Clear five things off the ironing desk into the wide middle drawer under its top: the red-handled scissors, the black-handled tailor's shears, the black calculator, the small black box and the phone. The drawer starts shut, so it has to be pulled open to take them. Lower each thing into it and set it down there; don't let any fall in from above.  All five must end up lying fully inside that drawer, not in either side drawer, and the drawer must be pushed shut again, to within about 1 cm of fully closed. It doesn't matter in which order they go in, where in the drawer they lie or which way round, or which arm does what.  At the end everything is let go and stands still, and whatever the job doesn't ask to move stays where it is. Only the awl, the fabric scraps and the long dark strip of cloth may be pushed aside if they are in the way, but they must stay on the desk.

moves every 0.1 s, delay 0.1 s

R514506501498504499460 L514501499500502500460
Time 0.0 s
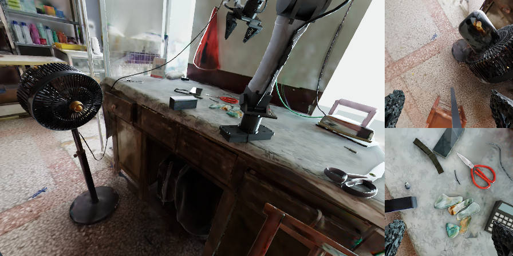C526 R543483445482587546594500535094 L334484373485590542594500533094

R528511502497508497460 L528503499500503499460
R531513503496509497473 L532502498500503499475
R532515495494508497493 L534501500502504499495
R532517488493508497500 L534501503503505498500
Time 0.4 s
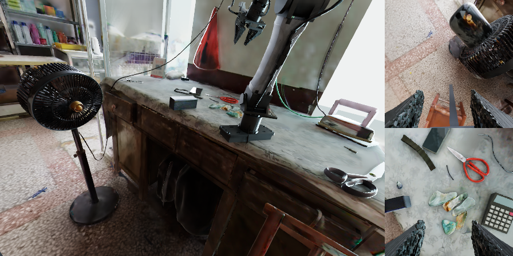C526 R550486445487589545596500527050 L342487375489591540596500527052

R535521481491509497500 L538506507503508497500
R526516481492506497500 L528503508504506498500
R525513476492506497500 L528503509504506498500
R527513471492507497500 L531502510505507498500
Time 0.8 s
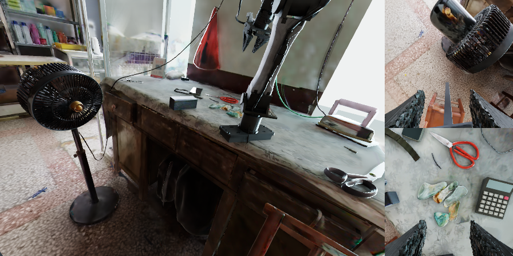C526 R561492443493592539599501516048 L353490377495592540598497518051

R533517466489510498500 L538504512505509497500
R525514470491508498500 L529502509505507497500
R523514469491507498500 L529501510506506497500
R523515467490508498500 L532502511506507497500
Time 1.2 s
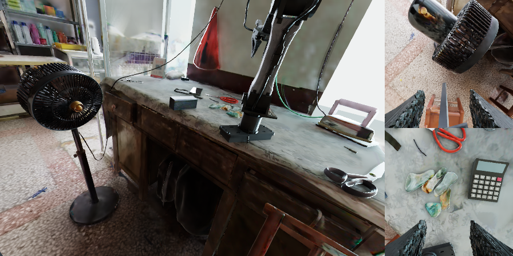C526 R571497437498595532600500504048 L363494380502592540600495507051

R528517463489510499500 L540504512506510497500
R521512468491508499500 L530501510506507497500
R519513467490507499500 L529502511506506497500
R519514465490508500500 L533503512506506497500
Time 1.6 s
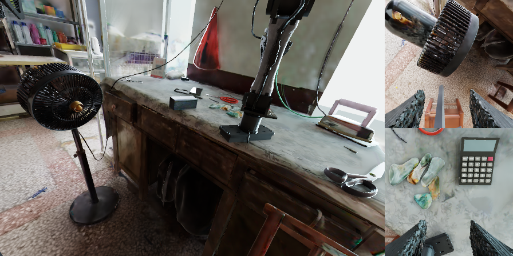C526 R580502430502597525600499492048 L374497382508591541600493497051

R524517460489511500500 L541507513506509496500
R516512467490508500500 L531504511505506497500
R513511467491507501500 L529506513505505497500
R514511465490508502500 L533508514505505497500
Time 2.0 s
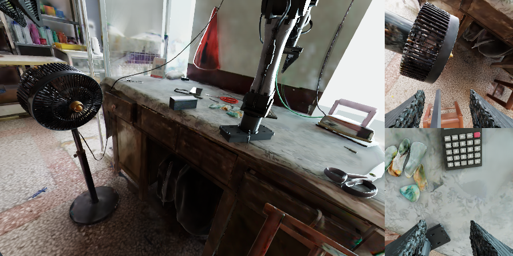C526 R588507422505598517598498480048 L385500384514589543599491487051

R518516458488511503500 L541512514504508497500
R511511466490507502500 L530509513504505497500
R508512466489506504500 L529510515504504498500
R509513465489507505500 L531512515505504498500
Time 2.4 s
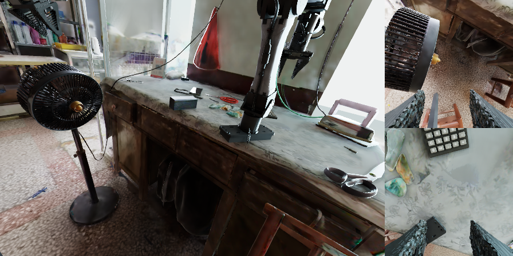C526 R595510413506599510595497468048 L396504387519588543597489478051

R512517458488510507500 L539517515504506498500
R507514466489507507500 L530513512503504498500
R505513466489507507500 L526514515504502498500
R505513464490508508500 L527517517505502499500
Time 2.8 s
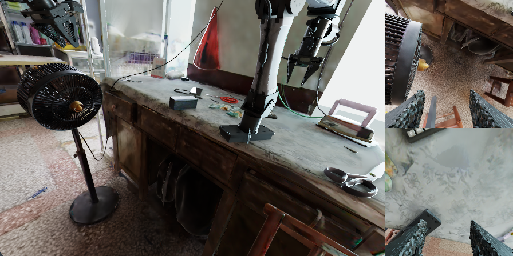C526 R601514404504600503590497457048 L406510389523588542595489471051

R507516457489510509500 L532525518505503500500
R503512465490507508500 L525519515504502500500
R502512466491506508500 L523519516505501499500
R504512463492508507500 L523519518506501499500
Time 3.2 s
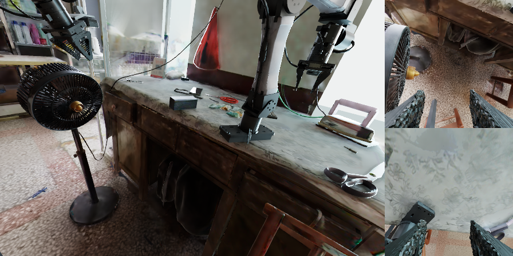C526 R605518394499600495584498446048 L413518392523588542594490467051

R506515456492511508500 L528526518506502500500
R505512464493508507500 L523522515505501500500
R505512466494506506500 L523521515506501499500
R505512464495507506500 L524520516507501499500
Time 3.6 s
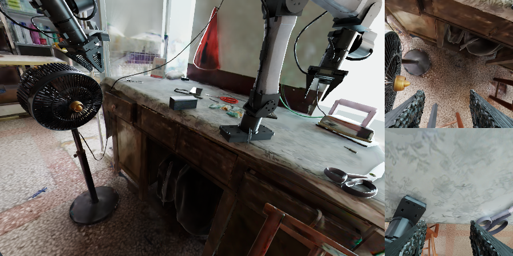C526 R609522383493599491577499436048 L420527395523587543593493464051

R506514458495509506500 L528526517507502499500
R504512465495507506500 L523523514506501499500
R503512466496506505500 L523522514507501499500
R503512464496506504500 L525521515508501498500
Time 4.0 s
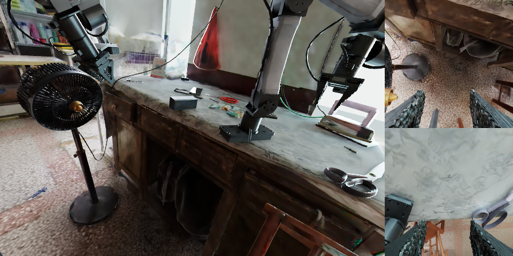C526 R612526371490599489568499427048 L427536398524586545592495461051

R504514458496508504500 L529526516508502498500
R501512465497506504500 L523523513507502499500
R501512467497506503500 L523523512508502498500
R502512465498506502500 L526522513509502497500
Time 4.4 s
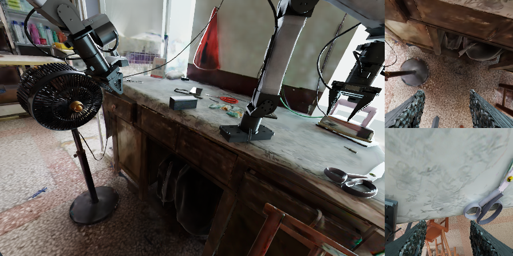C526 R615529360488599488560497420048 L433545400525585547591497458051

R503514459498508502500 L530527513510503497500
R501512466498506502500 L525522511508502498500
R503511466498504501500 L524522510509503497500
R505510464497504499500 L526521512511503496500
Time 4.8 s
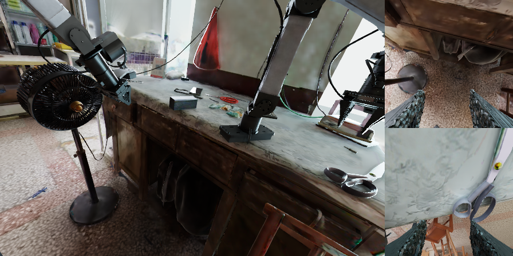C526 R617534349488598488551496414048 L440554402527582551590498456051

R505512459498505499500 L529527511512504496500
R504509465498505499500 L524523509510503497500
R507511467498503498500 L525521508511504496500
R511513466497502497500 L527520510513504495500
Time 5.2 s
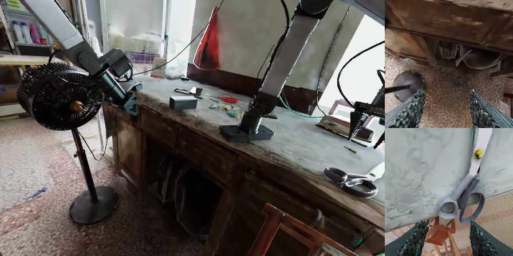C526 R618538338489599488544494410048 L447564402530578555588499453051

R512517461497503497500 L531526509514505495500
R509513468498502498500 L524521506511504496500
R507505480 L525519506512504494500
R506498491 L528516508515505492500
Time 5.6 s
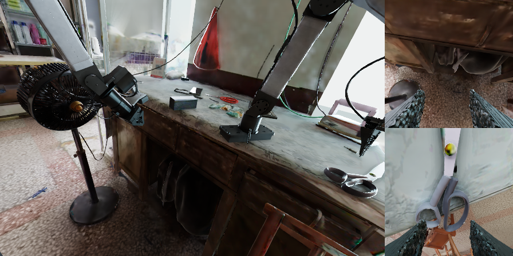C526 R620544328491599487539492408048 L453575403534573559586501449051

R504496495 L532524507516506491500
R502497497 L526517505513505493500
R501497498 L529512506515505490500
R500497499 L535505511518505486500
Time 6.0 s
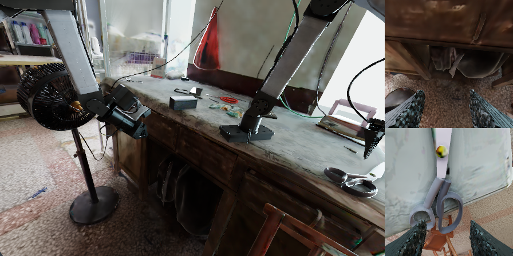C526 R621544327493599486540490409048 L458587401540568562583502444051

R499498500 L538511509520506485500
R497500501 L536516503520506485500
R496501501 L533511502520506484500
R495500502 L531502503520506483500
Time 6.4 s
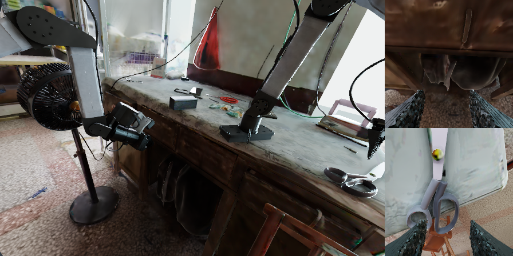C526 R622544326493599485540489409048 L466598400549556567580502440051

R495500502 L524490506516504486500
R497499502 L523485510514503487500
R498499501 L523485513512502488500
L522490512511502489500
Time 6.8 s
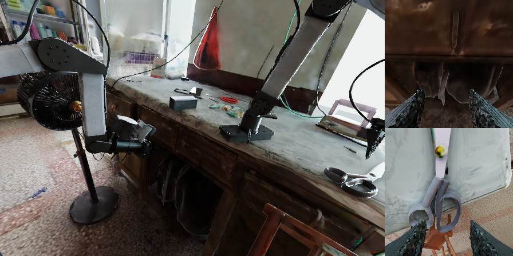C526 R621544326491599486541491409048 L471601401556543570578500437051

L517497508509502492500
L513499505508502495500
L513498505507502495500
L513496504507502495500
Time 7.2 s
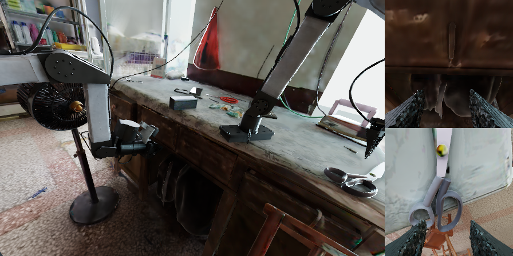C526 R621544327491599486541491409048 L475602404559536572578500437051

L513497504507502495500
L511498503506503495500
L509497501505502496500
L507495500504502497500
